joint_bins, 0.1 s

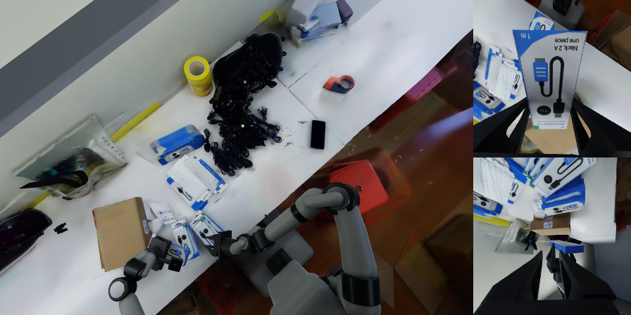R joints -85 32 -101 -125 -91 -1 -39, 336 123 283, 57 56 -61, -72 69 -4, 29. L joints -59 61 -55 -82 -9 -53 -78, 420 269 255, -14 -15 -98, -48 87 -6, 61. Camera 392 -71 1295, 11 -10 -99, -66 -75 0

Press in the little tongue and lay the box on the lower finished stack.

121 140 127 131 134 110 148 102 129 127 124 114 114 132 135 130
